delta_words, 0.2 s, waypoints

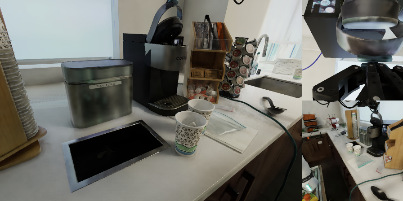R 64 -117 647, -45 74 50, -74 0 -67, 0. Camera 321, 2 41 91, 100 -5 0

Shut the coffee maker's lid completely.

R right 33 down 25 near 40 tipnear 3 tipright 3 open 1
